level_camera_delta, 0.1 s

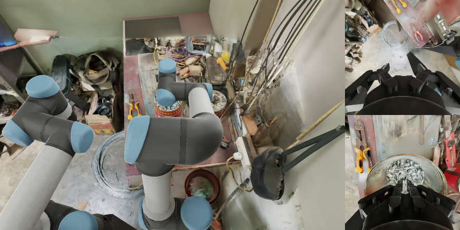R -21 986 657, 0 100 -1, 98 0 21, 12. L -367 795 388, 0 100 -4, 83 -3 -56, 85. Camera 1098, 0 86 52, 100 0 0

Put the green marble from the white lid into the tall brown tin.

R500507500500500500488 L500500500
